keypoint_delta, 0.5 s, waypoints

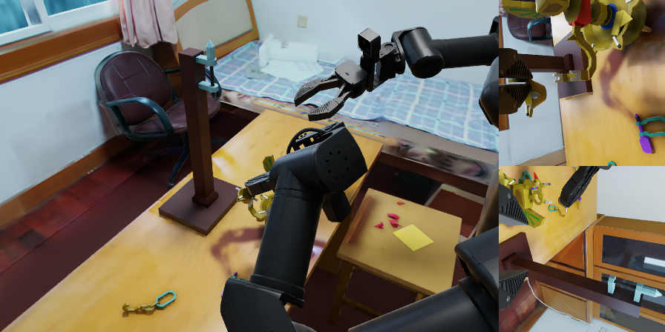R 139 449 822, -84 37 -39, -48 -19 86, 58. L 7 527 612, -59 64 50, -66 -3 -75, 7. Camera 760, 0 61 79, 100 0 0

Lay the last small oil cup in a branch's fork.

R500500500 L521517506503502501493502491
